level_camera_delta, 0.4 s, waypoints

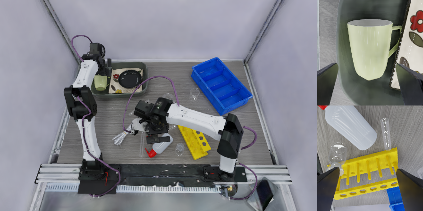R 2 797 337, -10 99 10, -14 -12 98, 86. L -376 832 714, -28 81 51, 96 24 15, 86. Camera 951, -2 86 51, 100 2 0

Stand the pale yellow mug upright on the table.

R465548463474443479500
